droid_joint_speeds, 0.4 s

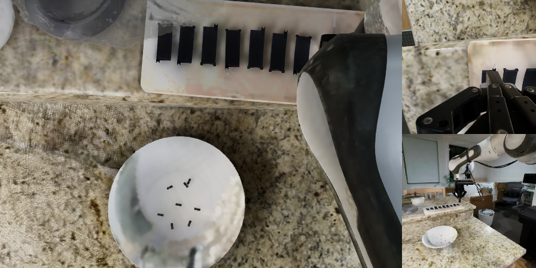R joints -6 32 12 -78 -7 110 13, 714 33 176, -1 -2 -100, 10 99 -2, 2. Camera 554 222 803, 12 1 -99, 3 -100 -1

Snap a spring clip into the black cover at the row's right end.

[0.00, 0.01, 0.00, -0.04, -0.01, 0.05, 0.00, 1.00]
